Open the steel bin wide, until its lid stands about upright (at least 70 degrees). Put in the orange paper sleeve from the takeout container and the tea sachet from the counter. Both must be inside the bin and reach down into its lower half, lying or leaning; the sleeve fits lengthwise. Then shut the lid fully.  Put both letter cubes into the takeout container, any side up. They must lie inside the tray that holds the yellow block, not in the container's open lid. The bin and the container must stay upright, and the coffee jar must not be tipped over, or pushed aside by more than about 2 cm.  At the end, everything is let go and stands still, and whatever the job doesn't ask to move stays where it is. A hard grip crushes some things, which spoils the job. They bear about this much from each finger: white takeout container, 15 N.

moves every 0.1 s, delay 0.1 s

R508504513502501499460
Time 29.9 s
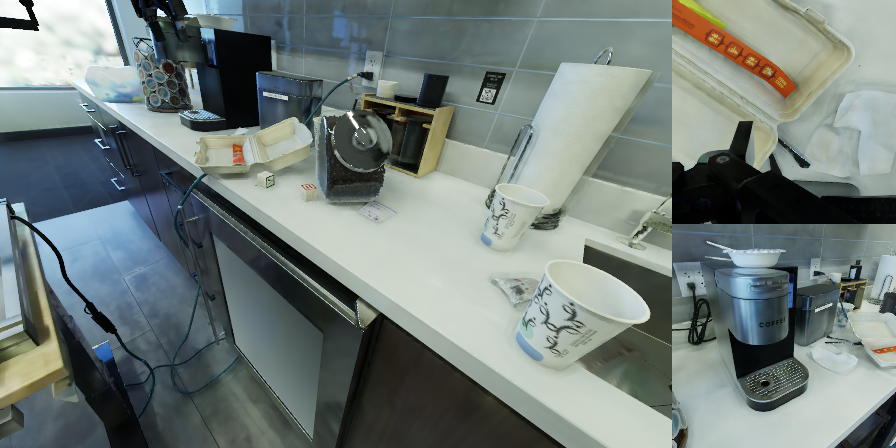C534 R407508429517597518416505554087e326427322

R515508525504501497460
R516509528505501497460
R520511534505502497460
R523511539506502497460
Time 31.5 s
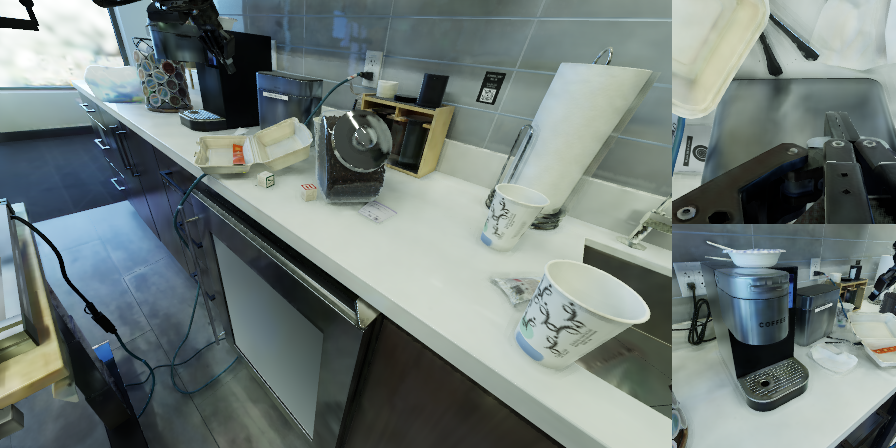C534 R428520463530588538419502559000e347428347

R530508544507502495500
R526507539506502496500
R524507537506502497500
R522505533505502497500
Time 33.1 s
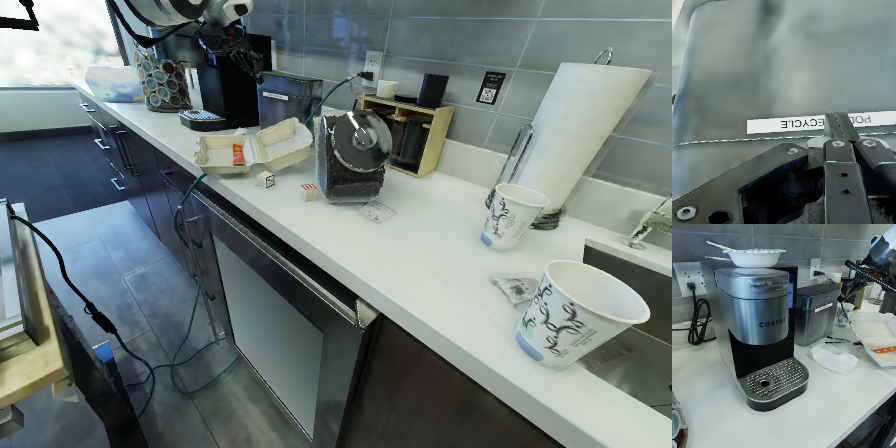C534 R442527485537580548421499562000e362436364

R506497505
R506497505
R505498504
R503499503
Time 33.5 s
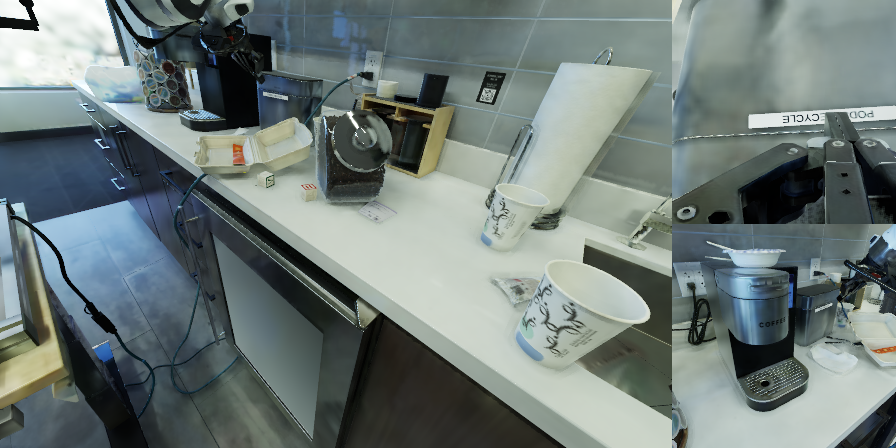C534 R443526486537579548422499562000e362436364

R501500502
hold
hold
hold
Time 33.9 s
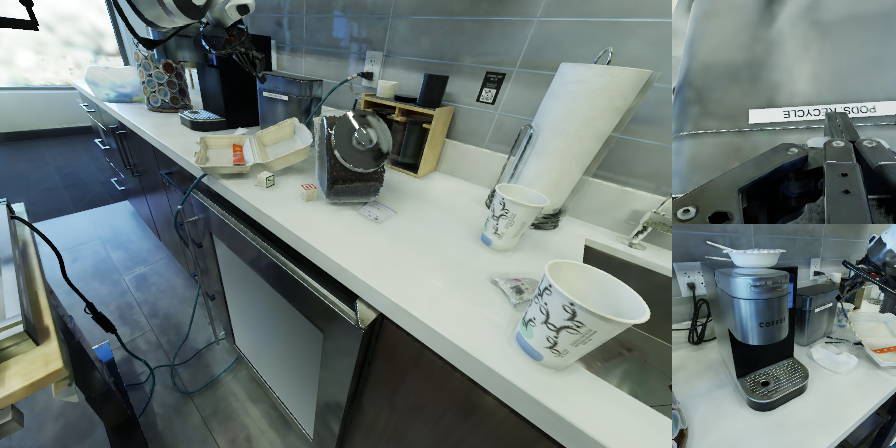C534 R444526487538579548422500562000e362437365

hold
R504502504499498499500
R507505509498497498500
R510507514498496497500
R512510516497495497500
R513509517497494497500
R513507518497494497500
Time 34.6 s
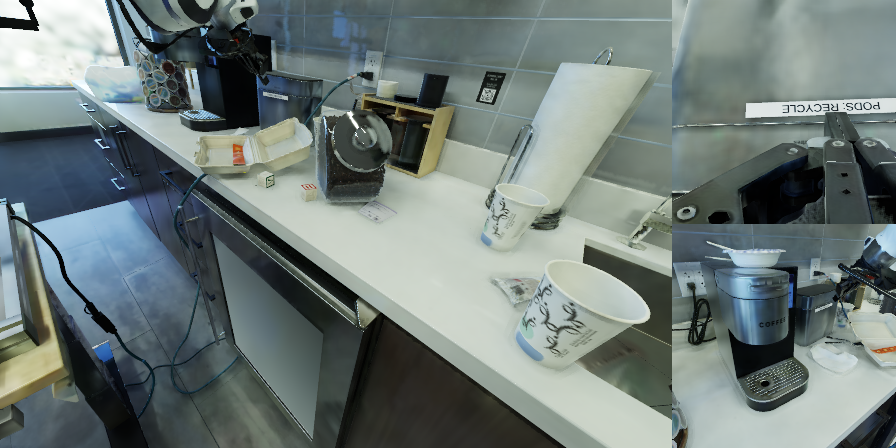C534 R446527489538579549421501561000e364438367

R511502516497495497500
R510498514497496498500
R507494511497497499500
R506492509497498500500
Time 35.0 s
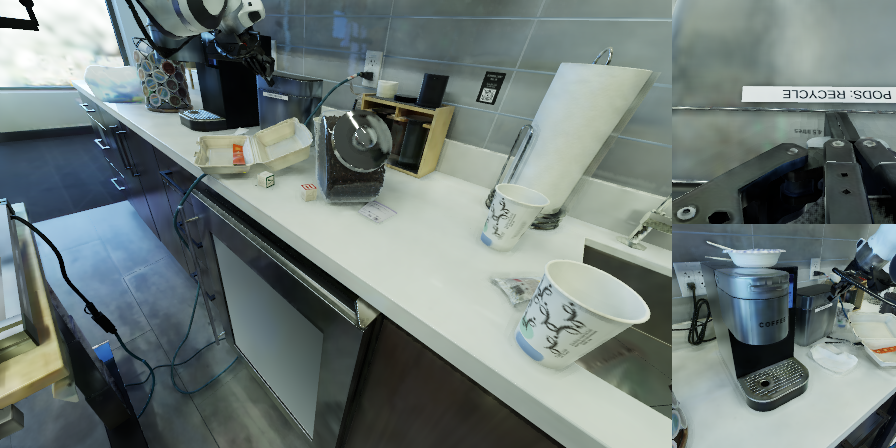C534 R449528494539578549418504558000e367442371

R503494506497498500500
R500497503498498501500
R499499502
R499499502
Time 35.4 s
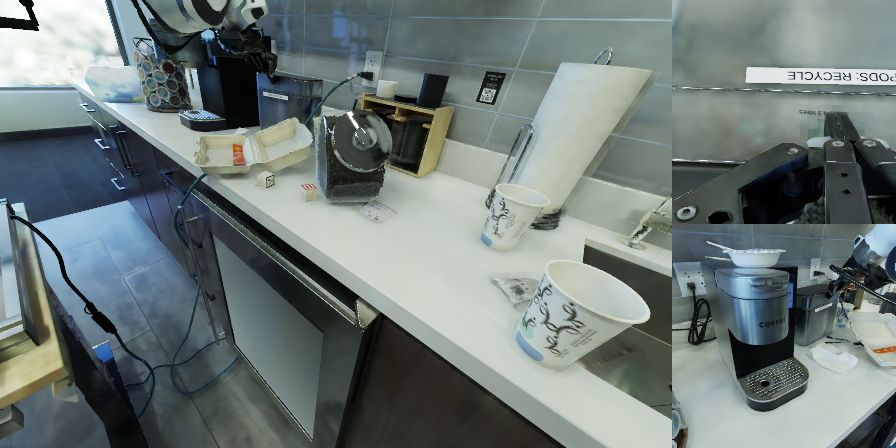C534 R451527496539578549418505557000e368442372

R500497503
R500495504
R501492506
R502491506
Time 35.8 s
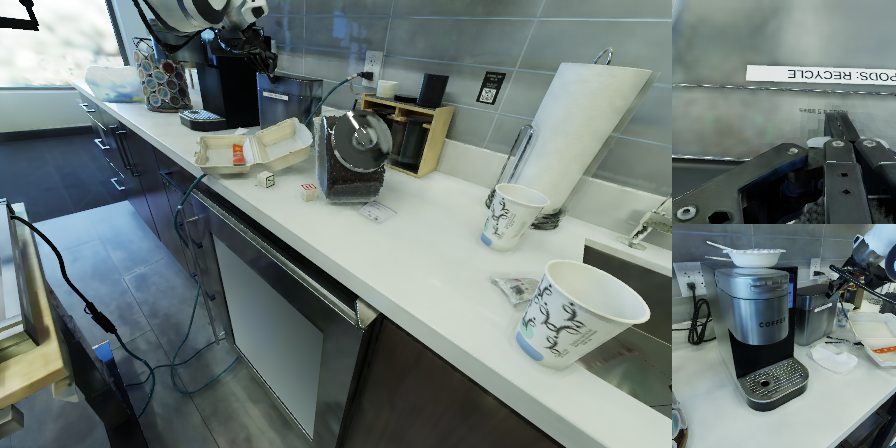C534 R451526496539578548418506557000e368443372

R503490506
R503489506
R503486507
R504483508
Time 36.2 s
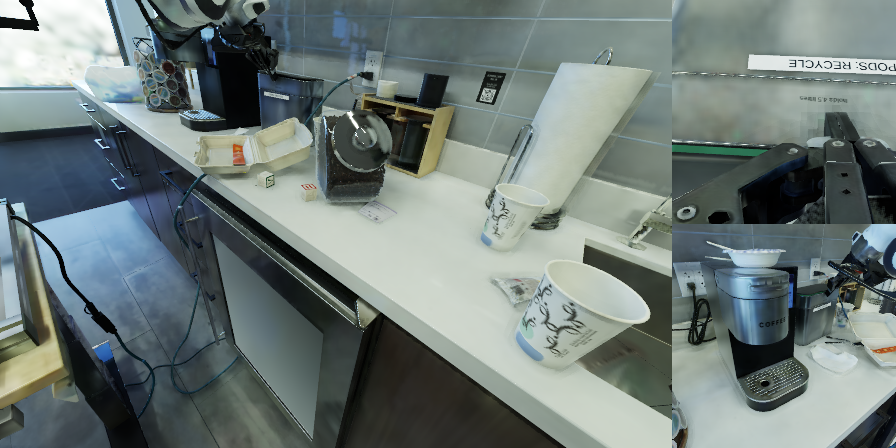C534 R451524497539578548418506557000e368443372

R504480509502499501500
R505478509504498500500
R507475510509498500500
R508473512513497499500
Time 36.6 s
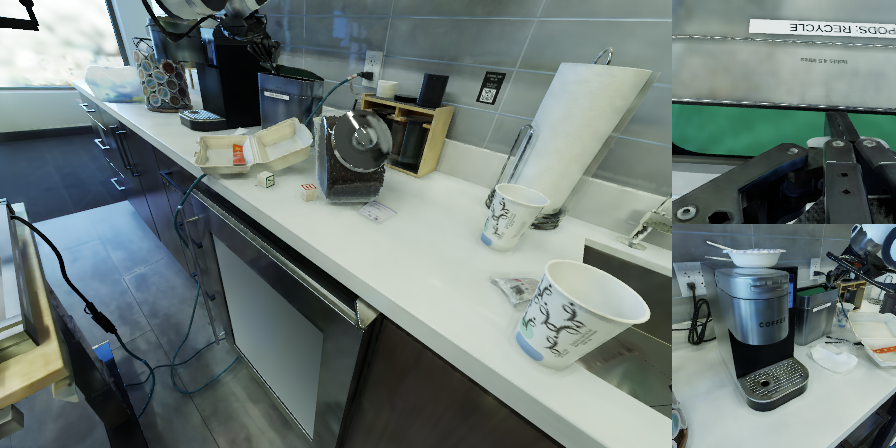C534 R453518500540577550418506557000e368443372

R511469516513497498500
R513468519512497497500
R515469525510498497500
R517471531510498496500
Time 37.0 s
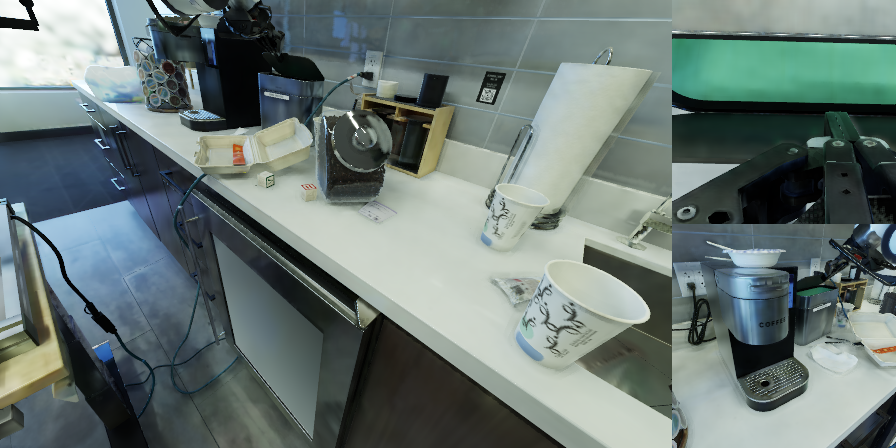C534 R456509503541570559417502556000e370443372

R518477532509499497500
R516484530507499497500
R514490527505499498500
R510494521504499498500
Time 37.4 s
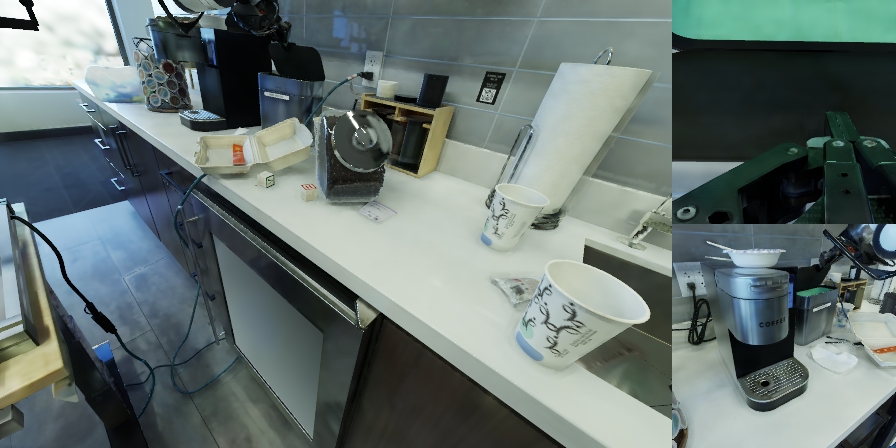C534 R461503510543564564417501556000e372447374

R509495518503499499500
R508496515503499499500
R508495513
R507496512
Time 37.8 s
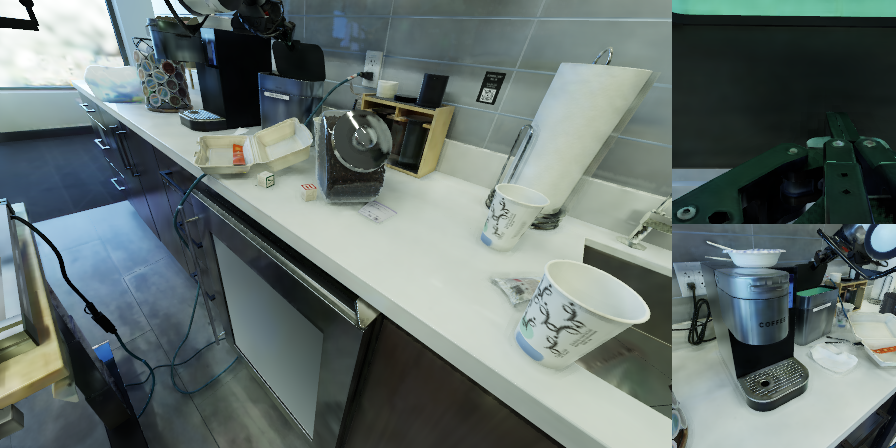C534 R463502515544562565417500556000e374450377

R507496512
R506497512501499499500
R504498509
R503499506
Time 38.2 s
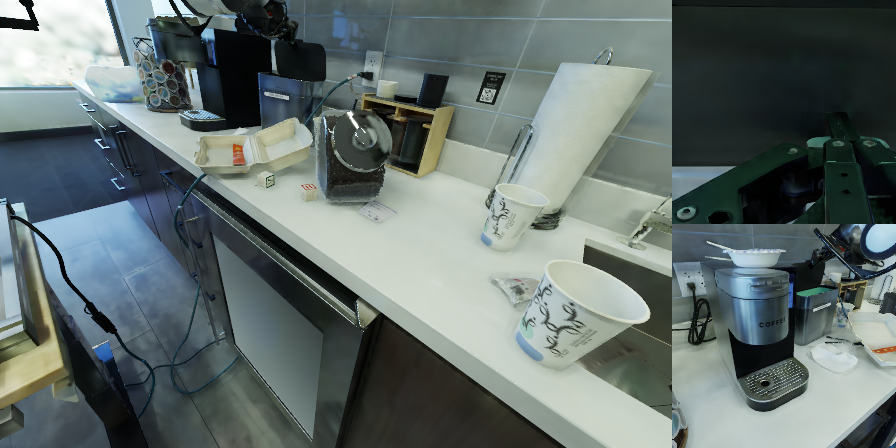C534 R465501517544560566417500556000e375452379

R502499504
R501499502
hold
hold
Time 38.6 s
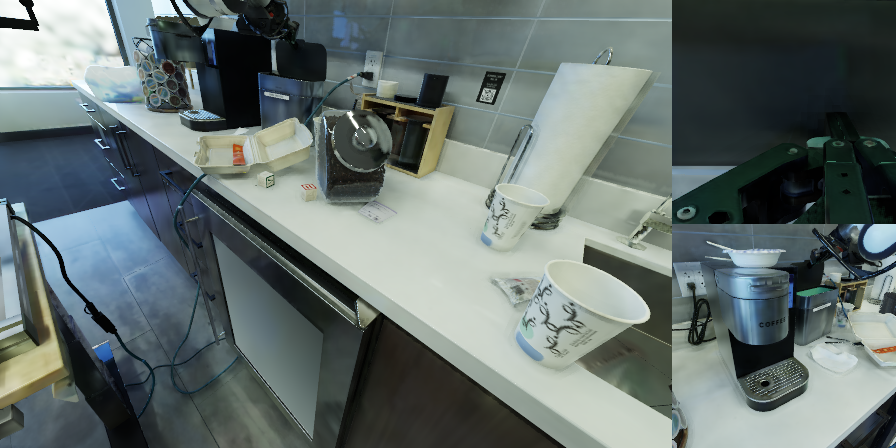C534 R466500519544560567417500555000e376453380

hold
hold
hold
hold
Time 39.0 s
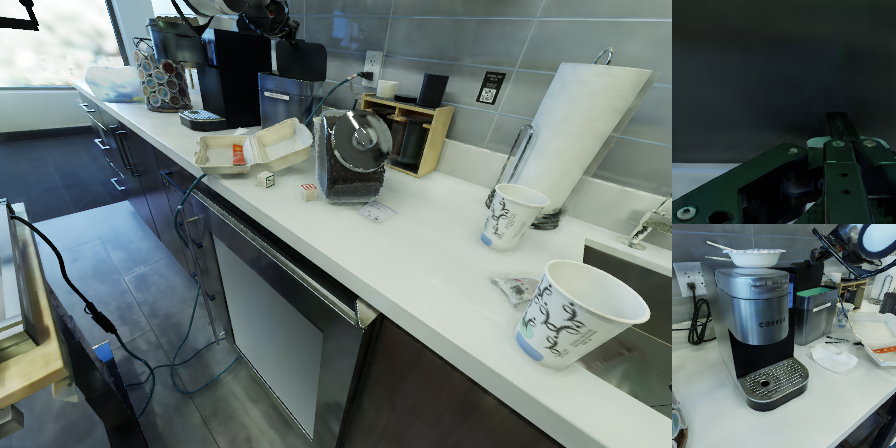C534 R466500519544560567416500555000e376453380

hold
hold
R500503484500499502500
R500505470499498503500
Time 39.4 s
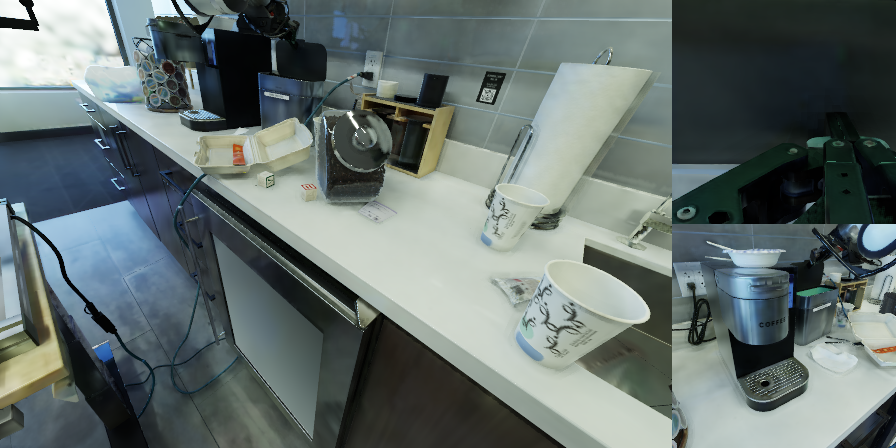C534 R466500519544560567416500555000e376453380

R499505466499498504500
R496505455498497505500
R490503448498497505500
R486503442498496505500
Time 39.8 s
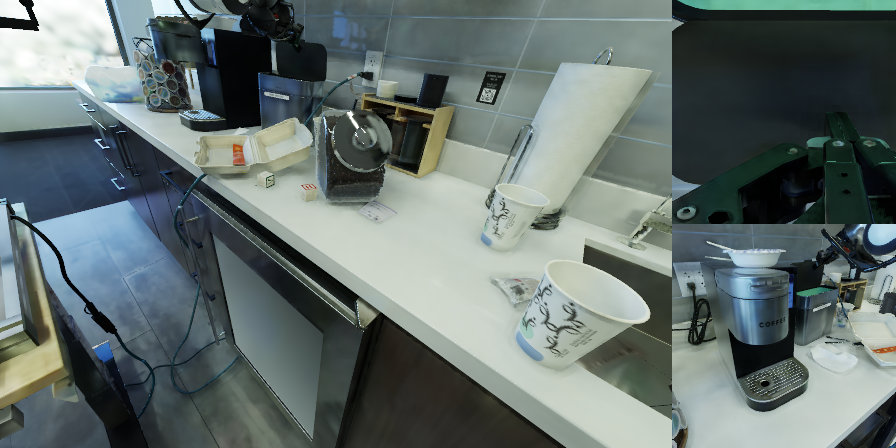C534 R469502512540562567416497554000e378451376

R484503449497496504500
R483504447497496504500
R483506446497497504500
R483508442496496504500
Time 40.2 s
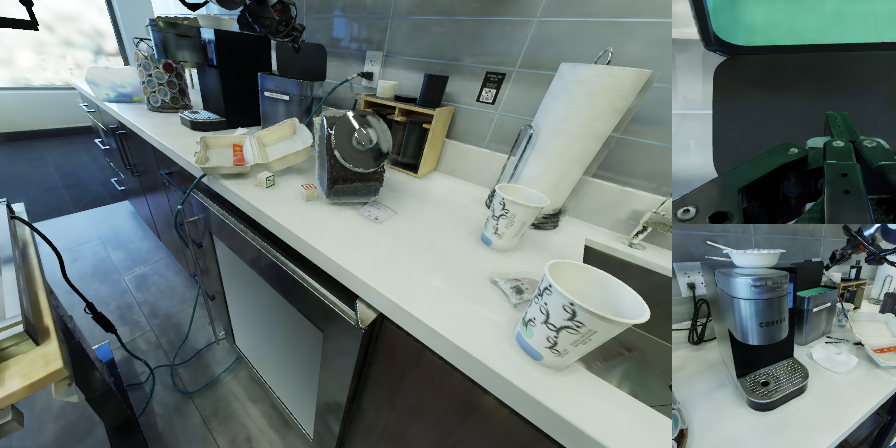C534 R470503501536564568415493551000e379446367

R485507450496497503500
R486507448495497502500
R486508447495497502500
R487509443495497503500
